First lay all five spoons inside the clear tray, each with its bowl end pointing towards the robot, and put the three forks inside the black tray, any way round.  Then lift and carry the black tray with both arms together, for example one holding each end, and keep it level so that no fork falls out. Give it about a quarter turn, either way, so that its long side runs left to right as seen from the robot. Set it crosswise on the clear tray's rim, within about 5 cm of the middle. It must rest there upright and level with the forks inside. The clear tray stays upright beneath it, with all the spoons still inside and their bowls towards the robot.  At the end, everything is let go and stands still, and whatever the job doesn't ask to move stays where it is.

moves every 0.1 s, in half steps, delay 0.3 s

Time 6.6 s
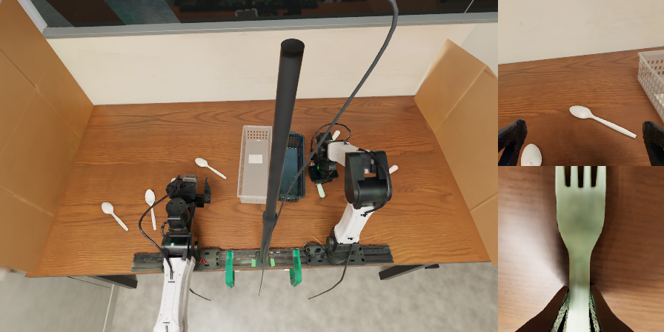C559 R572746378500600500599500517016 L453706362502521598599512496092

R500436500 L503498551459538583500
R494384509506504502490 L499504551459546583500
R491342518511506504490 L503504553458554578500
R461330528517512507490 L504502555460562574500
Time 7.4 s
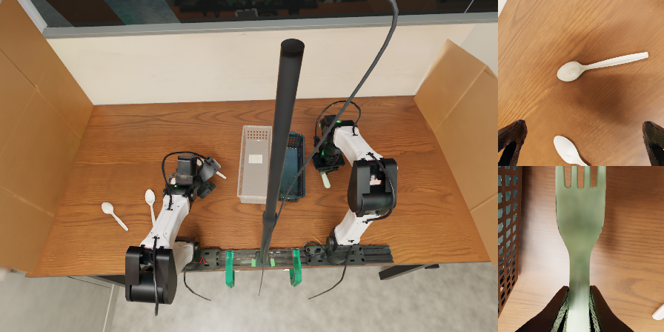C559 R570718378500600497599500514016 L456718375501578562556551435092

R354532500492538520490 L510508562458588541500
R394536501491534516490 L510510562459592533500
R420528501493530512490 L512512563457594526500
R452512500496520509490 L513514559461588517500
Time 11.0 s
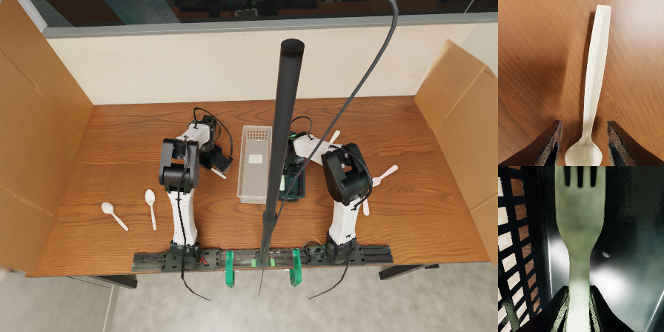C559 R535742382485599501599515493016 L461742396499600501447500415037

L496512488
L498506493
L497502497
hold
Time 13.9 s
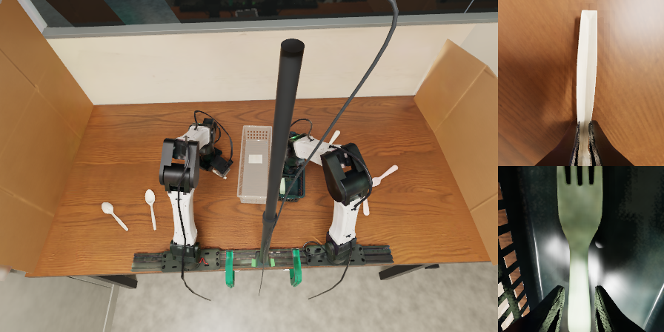C559 R537743378488599496599512492025 L461745393499600499447498415009

R552346521520504504500 L520342521516458504492
R598400502515502500500 L528328517517440507492
R626442498515500500500 L535332514519426507492
R641470485510498496500 L547366506518410509492
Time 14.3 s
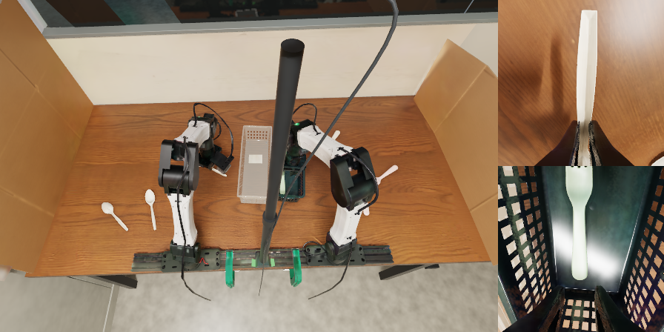C559 R540722376490599493599509490025 L462730391497600494456493410009

R650486469505494493500 L556396501518398509492
R649488467503490493500 L563434493516388509492
R647486466505488493500 L564460491517384507492
R644494467506488491500 L563486486516380509492
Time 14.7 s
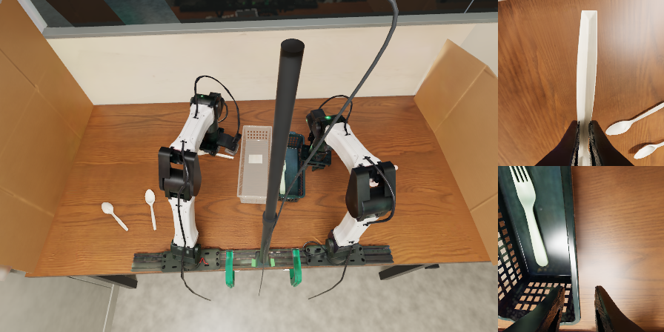C559 R563716375491600498598509484025 L470706390494600497490497401009

R643504466506486491500 L564498485516380509492
R638526467504486491500 L564510485516378509492
R633542469504486491500 L562522486516378509492
R617550471501486492500 L559538487515378510492
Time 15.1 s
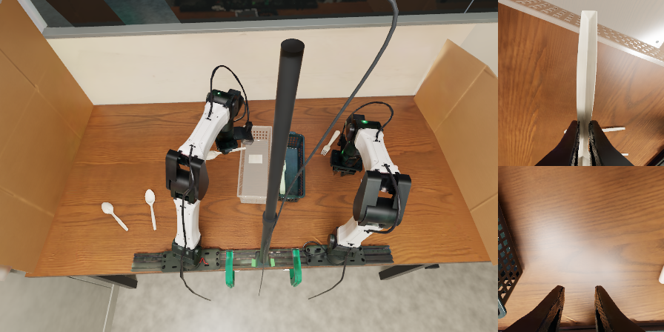C559 R586717370493600498598507481025 L481702387491600499535503406009

R604556472498486495500 L558554484513378511492
R575548478497486497500 L553566487511386511492
R552534482497488497500 L546570488508394512492
R525516491499490497500 L529560492506414511492
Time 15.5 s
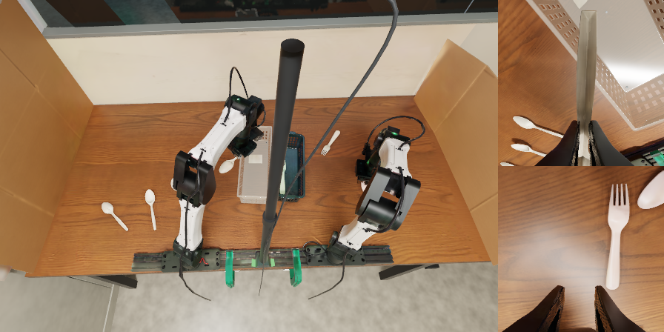C559 R610725365498600500598503481025 L494703382487599501582511444009

R513506494498492499500 L520550497506434511492
R506502496 L506538502504456510492
R505502498 L500530506503474508492
R505500498 L495526507502486507492
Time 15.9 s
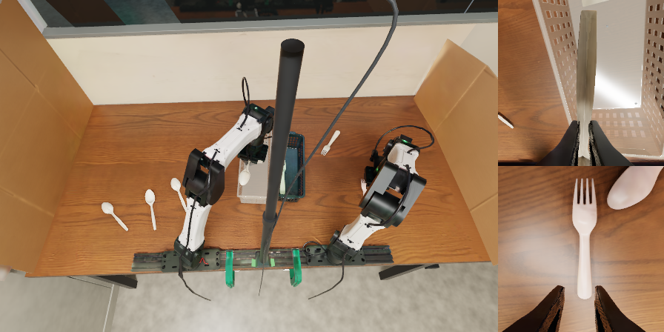C559 R616729363499600499599501485025 L501710379484599498598515484009

R505500498 L493524506500492506492
L494524504499494508492
L494522504499496508492
L494520504500496506492
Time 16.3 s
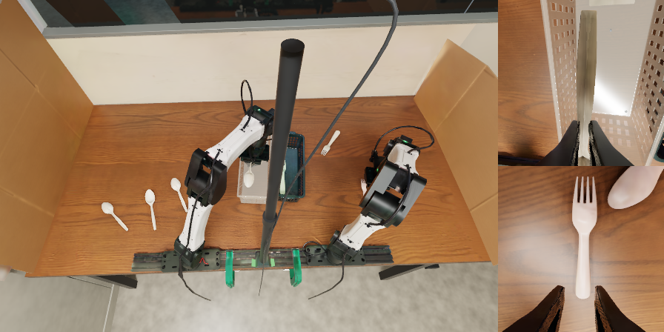C559 R616729363499600499599501486025 L502711379484599498598516493009

L497514503
L499504502
hold
hold
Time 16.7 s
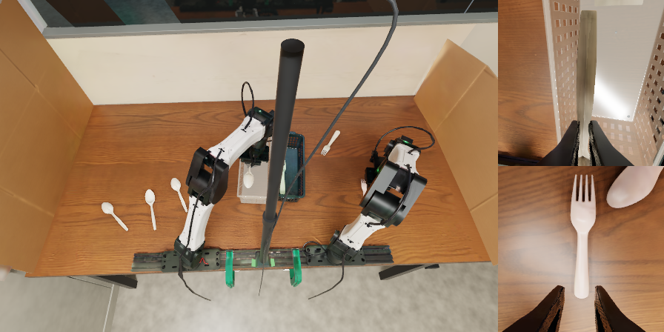C559 R617730363498600499599501486025 L501714380481598498598519495009

R501498503
R501498503
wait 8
R500516506500500500510 L502524501
R501532509500498500510 L503550503501502496492
R499560508500498500506 L498592495
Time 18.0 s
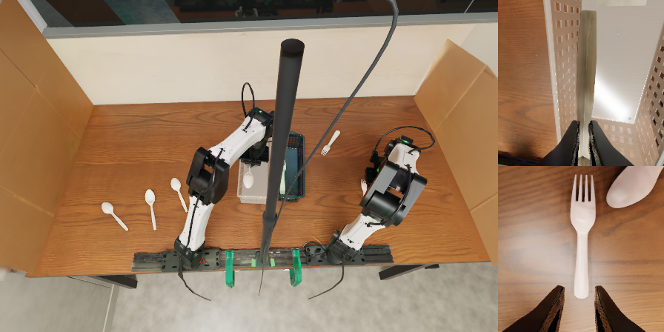C559 R617730363498600499599501486025 L501714380480598498598519496009

R492580499 L491614486493502502492
R483584484491498505500 L488608482492502503492
R480576479491500505500 L488598480492502503492
R483554483494500504500 L490572483492502503492
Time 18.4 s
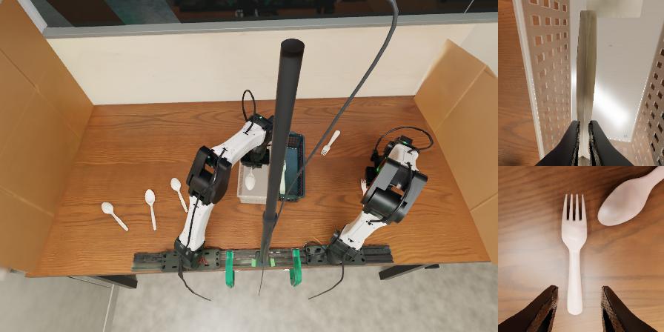C559 R619736367501600503599499487034 L503726382483599502599517496009

R483540483494500504500 L491552484493502502492
R483528483494500504500 L493530486
R484522485494500504500 L493518486
R484518485494500504500 L494512487
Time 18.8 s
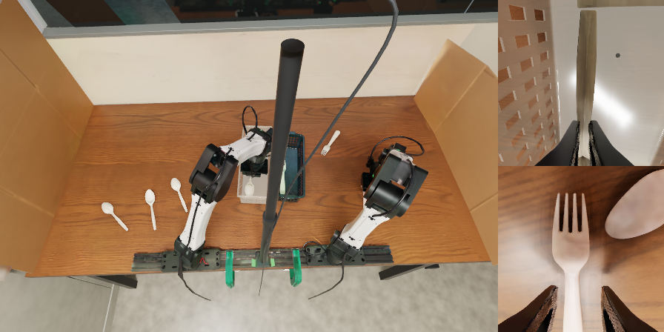C559 R619744366500600501599500486034 L502739381482598500598518496009

R484516485 L494510489
R486514486 L494510489
R485514488 L496508490
R487512489 L498504495
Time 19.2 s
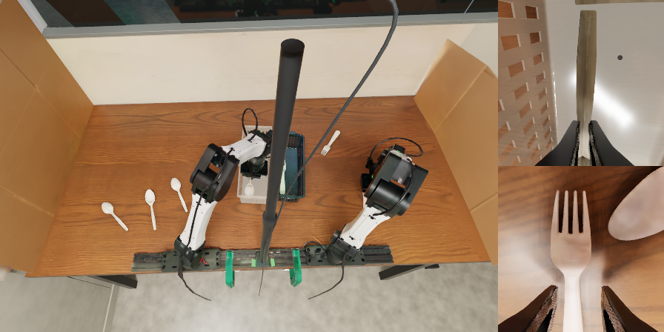C559 R619745365500600500599500486034 L502740381482598500598518496009

R491508494
R495504496
hold
hold
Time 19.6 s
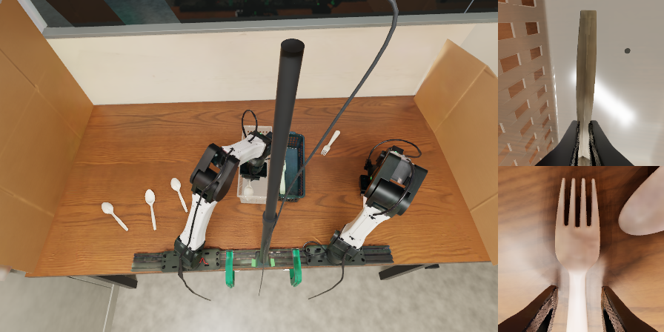C559 R617746364498600499599501487034 L501741380482598498598518495009

hold
hold
R500500500501500498466 L500498500500500500514
R500500500501500498466 L502498501500500500513
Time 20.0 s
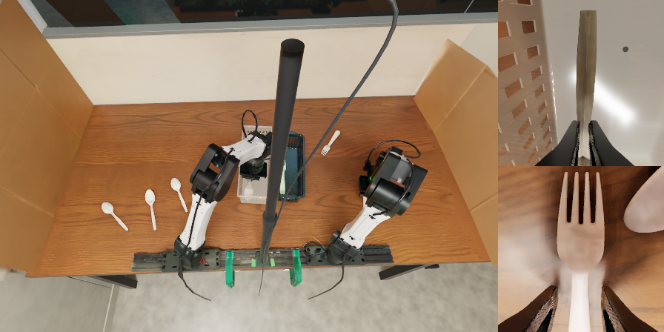C559 R617747364498600498599502486034 L501741379482598498598518495009

R500498500500500500488 L502468501500504500510
R500496500502500501488 L502440501501508498500
R483476506501498498488 L505388509505516493500
R466458510 L512342518511522487500
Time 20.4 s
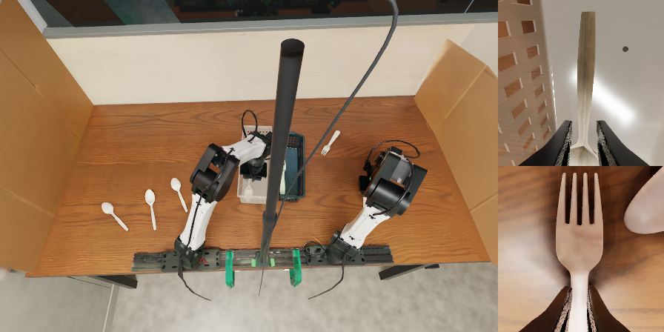C559 R617747364499600498599501487013 L501741379482598497598518494021

R432428525502498494490 L511308522517530483500
R415404540506500490490 L503302520518536481500
R401398553512502485490 L454346503509556482500
R399402563515506484490 L407390491501574486500
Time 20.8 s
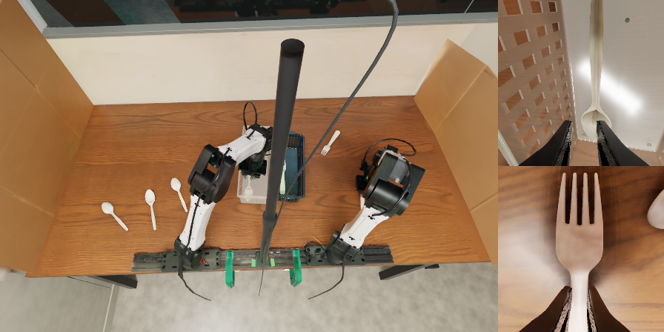C559 R610744363497600494599502490013 L500724378481598495597518484021

R393414559512510485490 L364434474493590491500
R389420557511512487490 L348464459490602494500
R383428557513514490490 L348480455488610493500
R380434558513514490490 L354484457490614492500
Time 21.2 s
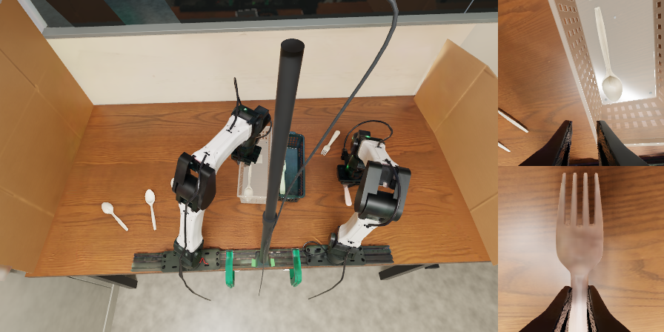C559 R592732368502600494600498496013 L491706378487599501592512462021

R376452556508514490490 L361502460493616491500
R373464555506514490490 L365520459494618489500
R382474552506512491490 L379556463494614489500
R392478550507512492490 L393582466496610488500
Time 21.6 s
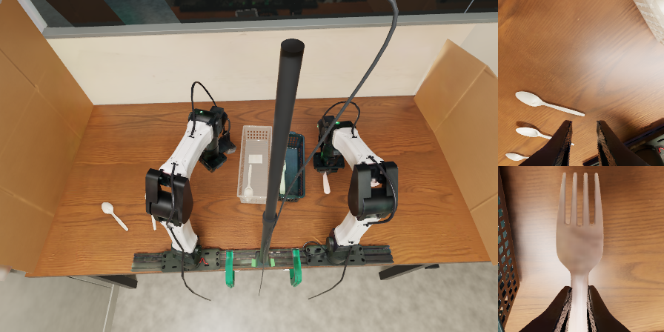C559 R568721377508600496600492498013 L461705370490599497561504421021

R424482541507512492490 L415588466497600490500
R446486532507510494490 L429580467497590490500
R476488523506510496490 L451552478502572490500
R490488520507506498490 L465534486503556493500
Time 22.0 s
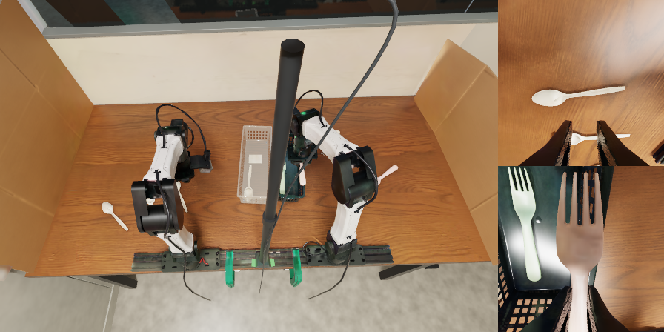C559 R550720382512599496599488497013 L442717365494600497523498403021

R499486514505504498490 L485516494503536493500
R499486514 L497506497500522494500
R499488514 L503500499501510496500
R499490513 L502500501501504496500
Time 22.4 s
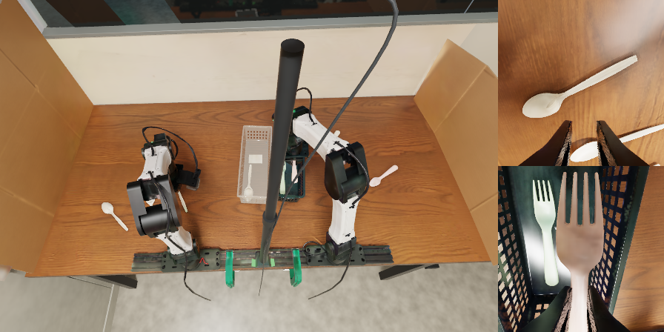C559 R545720384513599496599487494013 L433727362496600498491498400021

R500492511
R500494506
R501498503
R500500500
